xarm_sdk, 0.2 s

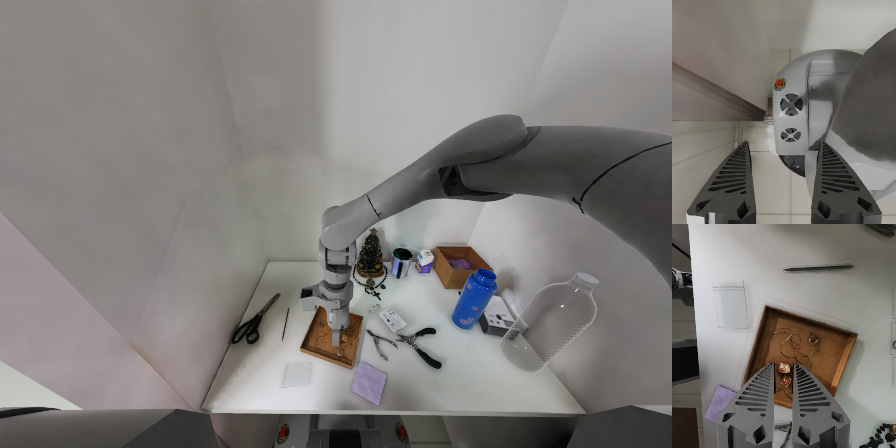R 235 25 23, -1 0 -100, 100 -1 -1, 30. L -53 224 -292, 18 0 -98, 0 -100 0, 119. Base. Camera -114 23 631, 87 0 -50, 0 -100 0
right.set_servo_cartesian([234.6, 25.0, 23.1, -179.6, -0.2, 89.6])
right.set_gripper_position(215)
left.set_servo_cartesian([-52.8, 224.2, -291.8, -179.9, -10.3, 0.1])
left.set_gripper_position(844)
base.move(0.0, 0.0, 0.0)

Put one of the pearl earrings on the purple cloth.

right.set_servo_cartesian([236.2, 24.8, 22.2, -180.2, -0.2, 89.5])
right.set_gripper_position(176)
left.set_servo_cartesian([-52.8, 224.1, -291.8, -179.9, -10.3, 0.1])
base.move(-0.1, 0.0, 0.0)
